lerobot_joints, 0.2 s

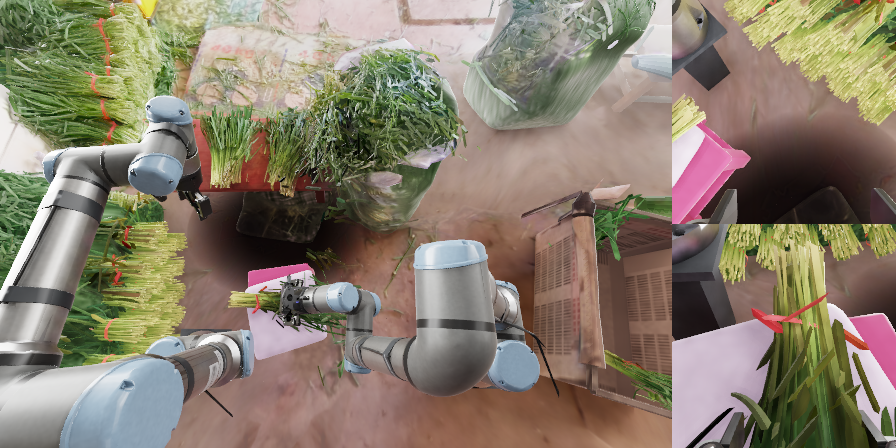R joints -4 -127 -125 24 92 -2, 163 191 246, 1 67 -74, 100 -2 -1, 76. L joints -84 -85 -103 -96 105 227, 391 408 510, -25 24 -94, 68 73 0, 88. Camera 71 9 1229, 36 0 -93, 1 -100 0
{"right_j1.pos": -3.6, "right_j2.pos": -126.6, "right_j3.pos": -125.2, "right_j4.pos": 24.0, "right_j5.pos": 91.8, "right_j6.pos": -2.0, "right_grip.pos": 87, "left_j1.pos": -83.8, "left_j2.pos": -84.7, "left_j3.pos": -102.6, "left_j4.pos": -96.1, "left_j5.pos": 105.0, "left_j6.pos": 226.9, "left_grip.pos": 100}

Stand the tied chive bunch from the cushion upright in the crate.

{"right_j1.pos": -3.5, "right_j2.pos": -124.2, "right_j3.pos": -125.4, "right_j4.pos": 21.4, "right_j5.pos": 91.7, "right_j6.pos": -1.9, "right_grip.pos": 42, "left_j1.pos": -83.8, "left_j2.pos": -84.7, "left_j3.pos": -102.6, "left_j4.pos": -96.1, "left_j5.pos": 105.0, "left_j6.pos": 226.9, "left_grip.pos": 100}
